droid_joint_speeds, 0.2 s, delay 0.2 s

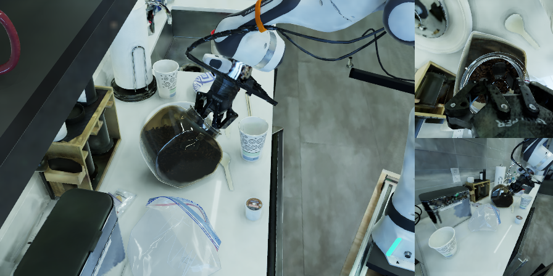R joints 24 8 -29 -129 54 131 -120, 562 59 125, 18 54 -82, -97 25 -5, 40. Camera 76 858 915, 38 -65 -66, -86 -51 0

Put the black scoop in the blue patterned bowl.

[-0.01, 0.01, 0.01, 0.01, 0.02, -0.02, -0.03, 1.00]
